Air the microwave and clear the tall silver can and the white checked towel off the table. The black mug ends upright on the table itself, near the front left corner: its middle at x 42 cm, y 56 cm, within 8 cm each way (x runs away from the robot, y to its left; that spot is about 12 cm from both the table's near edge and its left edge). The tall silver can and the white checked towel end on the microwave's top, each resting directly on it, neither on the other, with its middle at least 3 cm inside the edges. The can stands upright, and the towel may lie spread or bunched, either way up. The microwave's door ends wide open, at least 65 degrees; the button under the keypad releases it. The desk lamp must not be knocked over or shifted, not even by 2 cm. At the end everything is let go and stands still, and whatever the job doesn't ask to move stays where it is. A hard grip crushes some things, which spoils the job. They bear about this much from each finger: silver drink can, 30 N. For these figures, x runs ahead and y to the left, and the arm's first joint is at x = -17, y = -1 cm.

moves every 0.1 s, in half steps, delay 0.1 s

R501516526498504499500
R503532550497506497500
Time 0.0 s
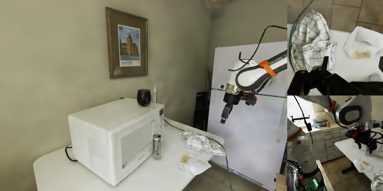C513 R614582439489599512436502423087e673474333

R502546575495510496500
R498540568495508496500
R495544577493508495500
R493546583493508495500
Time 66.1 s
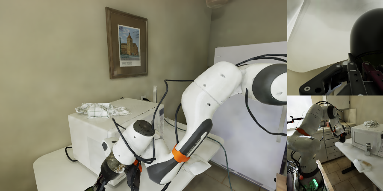C513 R450618364444581517495516402008e585512354

R494518487500496504492
R496516488500496506492
R496516488500496506492
R497516486500496504492
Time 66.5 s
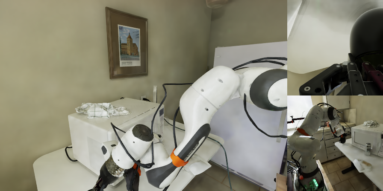C513 R449621364444581517494517402008e583515353

R497516486499496504492
R497510484499496504492
R499502487499496504492
R500498487499496504492
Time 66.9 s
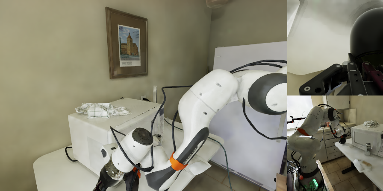C513 R448624364444581517495517402008e582517353

R501496485499496504492
R503496486499496504492
R503496486
R504498489
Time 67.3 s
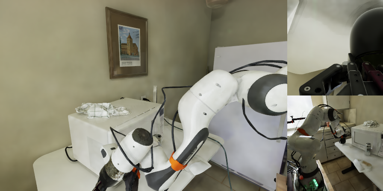C513 R448624364443580517495517402008e582517353

R505500491
R507500494
R507500498
R507500498
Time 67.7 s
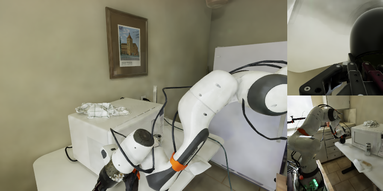C513 R448624363442580516496517401008e582517353

R506498500
R506498500
R504496501
R504496501
R504496500
R504496500
R504496500
R502496501
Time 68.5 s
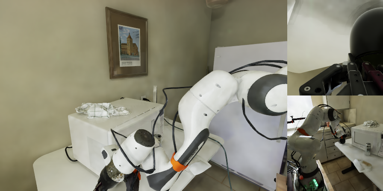C513 R448624363442580516496516401008e582517353

hold
hold
hold
hold
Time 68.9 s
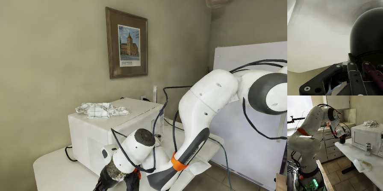C513 R448623363442580516496516401008e582517353

hold
R500500500500500500532
R500500500500500500532
R500500500500500500531
R502508501501500498521
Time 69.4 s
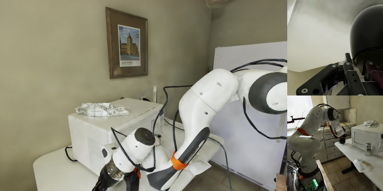C513 R448622363441579516496516401023e582516353

R506516500501500498512
R506518500
R504516500
R500510500
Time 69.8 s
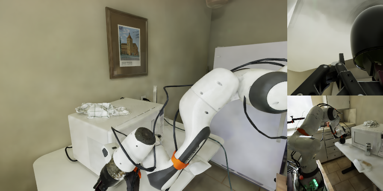C513 R449622363442580516496517401039e582516353

R496506499
R494504500
R494504500
R494502500
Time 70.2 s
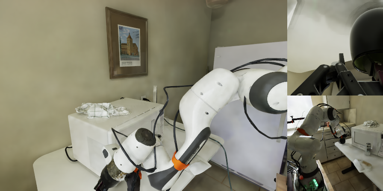C513 R449623363442580516496517401039e582516353

R494502500
R494500500
R494498500
R494498500
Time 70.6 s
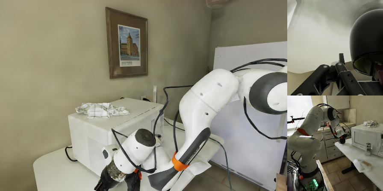C513 R449624363442580516496517402039e582516353

R494498500
hold
hold
hold
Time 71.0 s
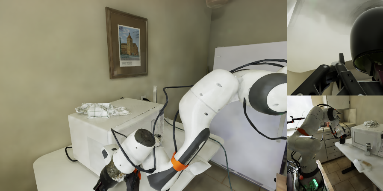C513 R448623363442580516496517402039e582517352

hold
hold
hold
R530460494498500499540
R559422486498500499540
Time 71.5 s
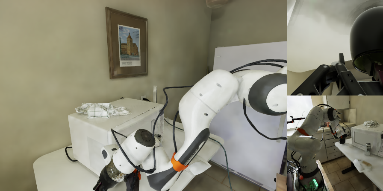C513 R448623362441579516496517401041e582516352

R592396505497504497540
R625382525496510492536
R614410526497510490526
R614438543495512490516
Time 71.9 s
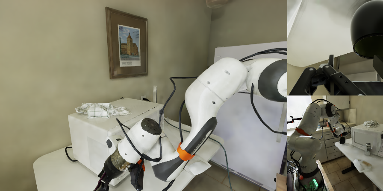C513 R453611363440578516494515401076e588507353

R608466553494514487506
R606480565492516486500
R588486555492514486500
R585482553492514486500
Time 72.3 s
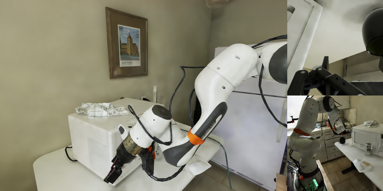C513 R464605373442580518488513402088e596498355

R585480553492512486500
R587476558492512486500
R579478547494510487500
R582478550494510487500
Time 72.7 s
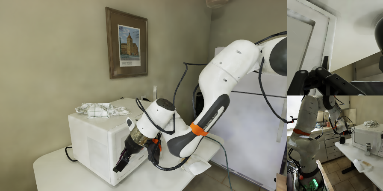C513 R471603383446582519480509402088e601494359

R584478551493510485500
R588478556493510485500
R577478544494508487500
R581478545494508487500
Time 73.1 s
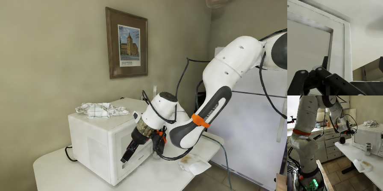C513 R478601393450584520473506404088e606490363

R583480546492510486500
R587480552492510486500
R576480541494506487500
R578482542494506487500
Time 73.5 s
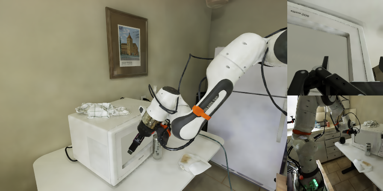C513 R485599403453586520466504406088e611487365

R579482545494508487500
R585482551492510488500
R575484539493508489500
R577486540493508489500
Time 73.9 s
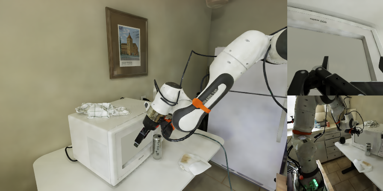C513 R492597411457588521460502408088e614486367

R579486540493508489500
R582486548492508488500
R572488536493506489500
R573490538495506492500
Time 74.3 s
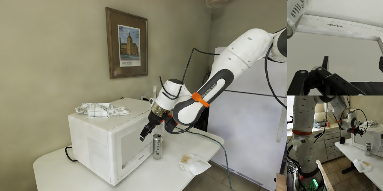C513 R500595423461589522452501412088e618484369

R573494538495508492500
R579496547493510491500
R570496535495506492500
R571500539496506492500
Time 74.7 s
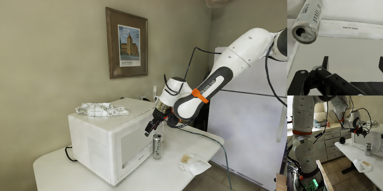C513 R508595433463590523446500416088e621483370

R574504543496508492500
R575508545496508492500
R567506538496506494500
R550518525499504497500
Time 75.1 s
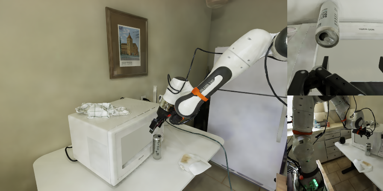C513 R515596442466591525441500420088e622483372

R536528513500500500500
R523534507503498503500
R516538504
R512534502503498503500
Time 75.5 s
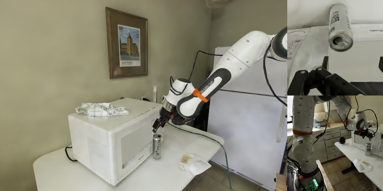C513 R519599447466590527438500422088e623484373

R510528502
R508524501504496501500
R507520498504496501500
R507520498504496501500
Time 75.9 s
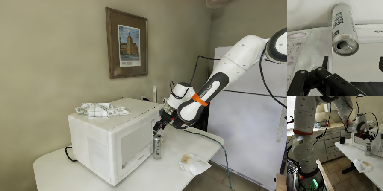C513 R520603449464589528437499422088e621485376

R508520496504498501500
R508516495
R508510490
R507506488
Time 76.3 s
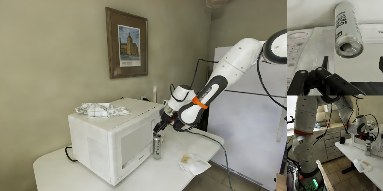C513 R520606451463588529437500422088e620487377

R507502486
R507502486
R507502486
R507500488
R508498490
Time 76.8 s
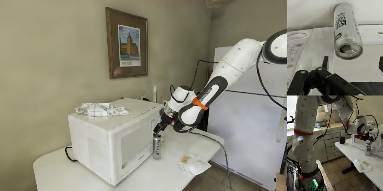C513 R520606450463588529438500422088e619487377

R507496494
R506494496
R505492498
R503494499
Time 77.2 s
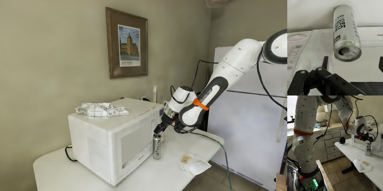C513 R520607449463588529438500421088e619486376

R503496499
hold
hold
hold
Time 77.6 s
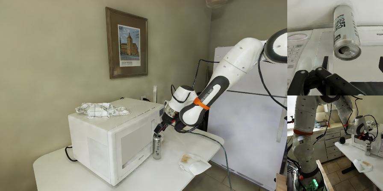C513 R521606449463588529438500421088e620486376

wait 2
R497514503
R496526505
R493538508
R490548509
R484554513
R481556516
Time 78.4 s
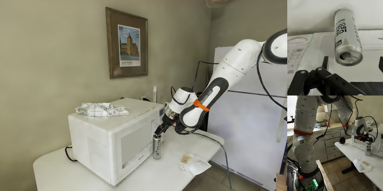C513 R522609449464589529438501422088e619487377

R478554518
R476548519
R473540520
R474528518
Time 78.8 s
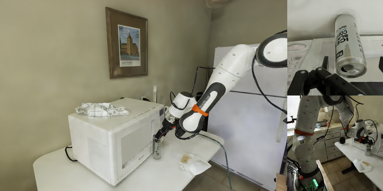C513 R522616449465589529438500422088e616490379

R476526519
R478524518
R478528518
R478530518
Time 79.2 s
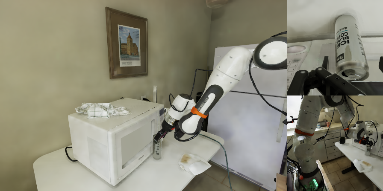C513 R521618450464589529438500422088e614492380

R479528516
R479522516
R480516514
R480512514
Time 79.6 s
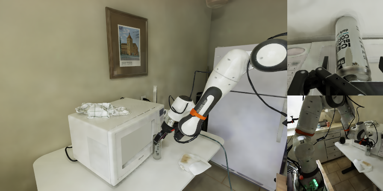C513 R521620450464589529438500422088e613493381

R481510512
R482510513
R485512511
R488510508
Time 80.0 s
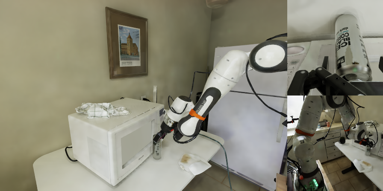C513 R520621451464589529438500422088e612494381

R493506506
hold
hold
R503496499
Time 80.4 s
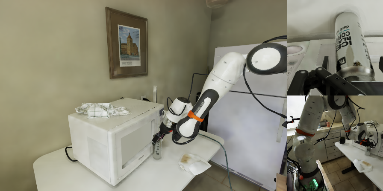C513 R518622452463588529438500421088e611496383

R503496497
R503498497
R503498497
R503498497
R503498497
R503498497
R503498497
R503498497
R503498497
R503498497
R505498498
R505498498
R505498498
R503498497
R503498497
hold
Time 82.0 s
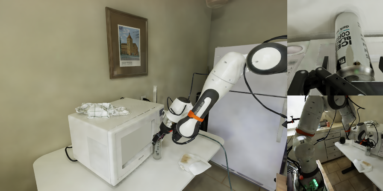C513 R519622452463588529438500421088e611495382

R501498498500500500468
R500500500500500500468
R500500500500500500471
R499500502500500500481
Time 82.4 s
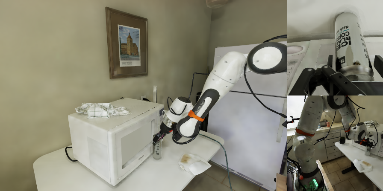C513 R519622452463588529438500421069e611495382

R499500502500500500492
hold
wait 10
R509456493
R520412486
